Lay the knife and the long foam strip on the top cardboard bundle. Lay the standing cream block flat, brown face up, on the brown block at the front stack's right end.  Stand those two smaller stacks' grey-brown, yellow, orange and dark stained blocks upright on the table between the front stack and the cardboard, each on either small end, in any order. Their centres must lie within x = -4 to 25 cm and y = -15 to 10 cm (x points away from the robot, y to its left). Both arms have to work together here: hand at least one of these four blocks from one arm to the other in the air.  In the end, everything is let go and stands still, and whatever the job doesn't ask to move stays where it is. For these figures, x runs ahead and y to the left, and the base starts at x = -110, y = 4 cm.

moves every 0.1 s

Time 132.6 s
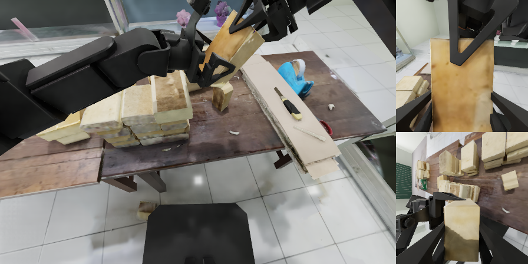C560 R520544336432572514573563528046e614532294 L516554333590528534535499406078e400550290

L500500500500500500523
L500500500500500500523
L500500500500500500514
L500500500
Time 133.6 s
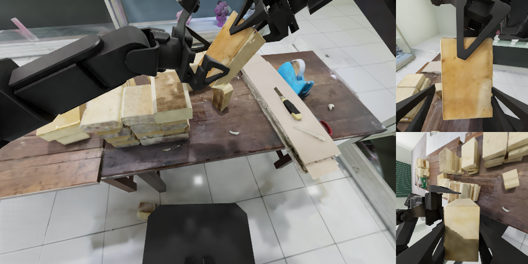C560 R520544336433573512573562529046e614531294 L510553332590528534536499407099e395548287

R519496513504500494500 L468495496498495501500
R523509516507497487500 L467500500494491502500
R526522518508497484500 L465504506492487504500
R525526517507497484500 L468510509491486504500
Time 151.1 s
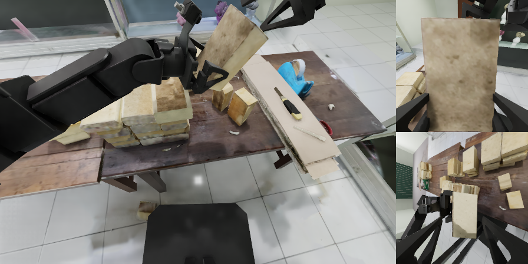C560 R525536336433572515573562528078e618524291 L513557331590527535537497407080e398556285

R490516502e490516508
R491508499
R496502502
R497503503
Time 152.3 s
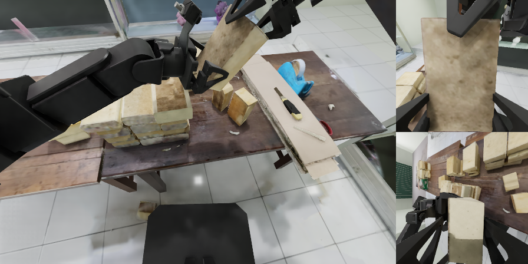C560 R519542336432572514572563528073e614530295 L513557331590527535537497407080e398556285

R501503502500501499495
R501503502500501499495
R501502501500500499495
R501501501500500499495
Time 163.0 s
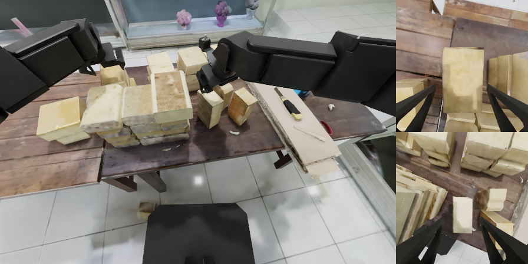C560 R511592348479593531583500556069e591535308 L415597375488593535594500534099e395541289

hold
hold
L501506500
L501513500
L501512500
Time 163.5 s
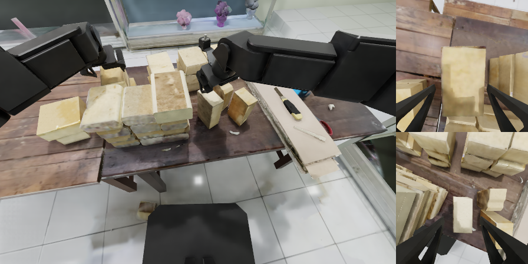C560 R511592348479593531583500556069e591535308 L415600374488593535594500534099e395542289

L503511500
L503508502501500501500
L503510501
L502508499
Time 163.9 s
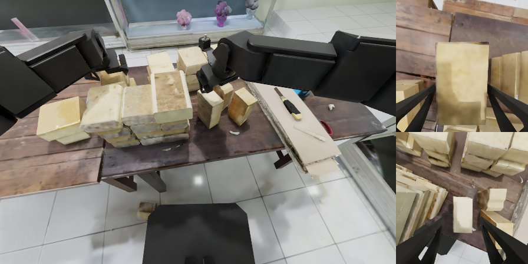C560 R511592348479593531583500556069e591535308 L416604374487593535594500534099e396544289

L500505501
L500505502
L501508501
L503509500
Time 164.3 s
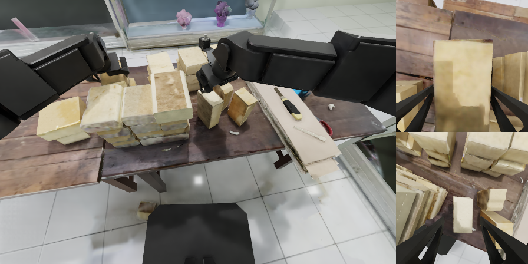C560 R511591348479593531583500556069e591535308 L416606374487593535594501534099e396545289

L502507500
L501502501501500500495
L501500501500500500495
L501500501500500500495
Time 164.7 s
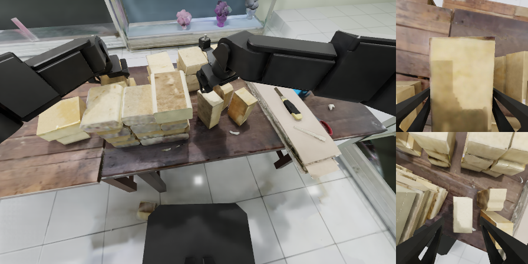C560 R511591348479593531583500556069e591535308 L416608374487593535594500534094e397546289

L501499502500500500495
L501500501500500500495
L501499501501500500495
L501499501500500500495
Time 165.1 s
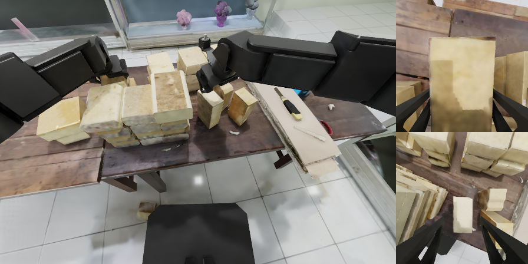C560 R511591348479593531583500556069e591535308 L416608375487593535594501534088e397546289

L502499501500501500495
L501499501500500500495
L500498501500500500495
L500498501500500500495
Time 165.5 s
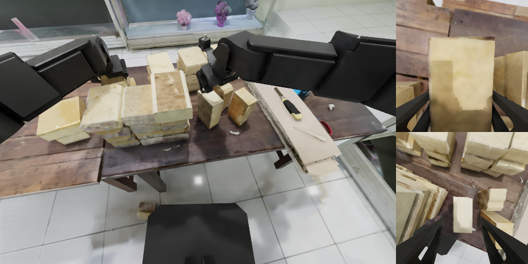C560 R511591348479593531583500556069e591535308 L416608375487593535594500533081e397546289

L499498501500500500495
L500499500500500500495
L499499500500500500495
L500499500500500500508
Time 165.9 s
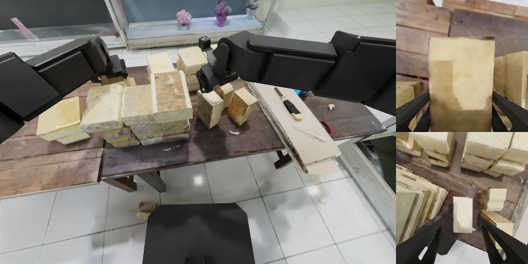C560 R511591348479593531583500556069e591535308 L416608375487593535594500534079e397546289

hold
hold
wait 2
L501485500
L502470500
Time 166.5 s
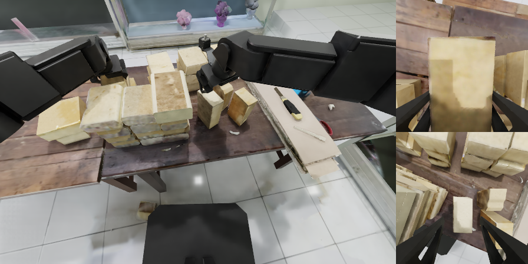C560 R511591348479593531583500556069e591535308 L417607374488594532594500535080e397545289

L503464503
L510461504507506499500
L516464500509510498500
L514476498506509499500
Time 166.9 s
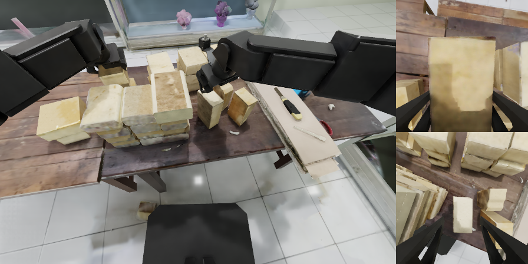C560 R511591348479593531583500556069e592535308 L422596373492592538596497527080e394541288

R505485497498501504500 L521475498508511498500
R510471493496503508500 L530471497510514496500
R515459496498505510500 L536466494512516495500
R516459496497505510500 L536469493511516495500e492506489
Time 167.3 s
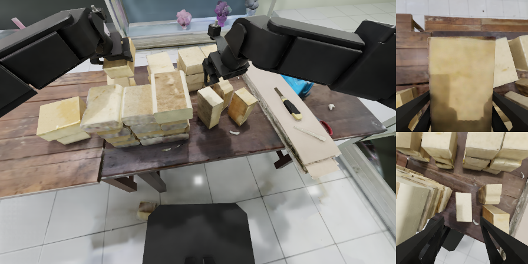C560 R514581346471592525585513552069e598533305 L433584373505586551599489508080e391541285

R513461493496503511500 L537473491510516495500e494508491
R513461493497504511500 L535476491510515495500
R515461494497505510505 L535475490511516496500
R514461493497504510505 L533473491511516495500
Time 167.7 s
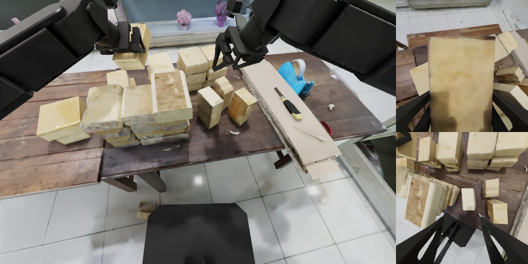C560 R518568342460589521584527546071e605531301 L447575372521578559598484486080e390542284

R514460494497504510500 L533475490510516495500
R515461494497504510500 L533476491509515495500
R515460495497504511500 L534477489509515495500
R515461494497504511500 L534477489510515495500
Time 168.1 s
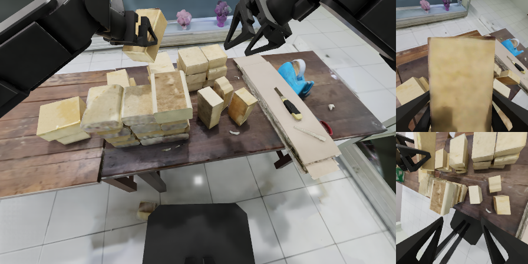C560 R523552339446583516581545539074e613529295 L461564369541567562590482460080e389543283

R515462495497505510500 L534479486510515495500e504510499
R514463494497505509500e515488488 L535483485510514495500e505512500
R509475497499503506500e511487491 L525491488506510497500
R512476499500503505505 L524493486505510498500
